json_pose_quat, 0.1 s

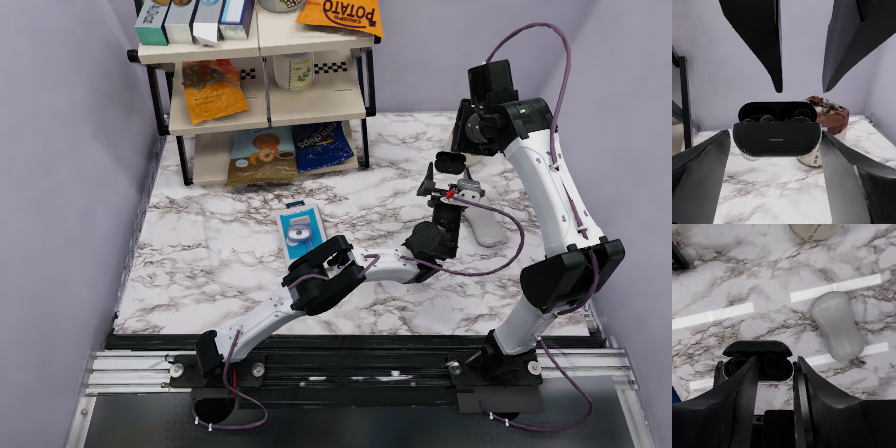R 403 -236 283, 65 -10 -75, -16 -99 -1, 31. L 377 -207 235, 91 -17 39, -18 -98 -1, 69. Camera -184 54 959, 50 -1 -86, -1 -100 1
{"right": {"position": [0.403, -0.236, 0.283], "rotation": [0.024, 0.933, -0.079, 0.351], "gripper": 0.031}, "left": {"position": [0.377, -0.207, 0.235], "rotation": [0.070, 0.549, -0.054, 0.831], "gripper": 0.069}}

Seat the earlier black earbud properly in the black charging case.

{"right": {"position": [0.398, -0.238, 0.283], "rotation": [0.032, 0.930, -0.085, 0.355]}, "left": {"gripper": 0.028}}
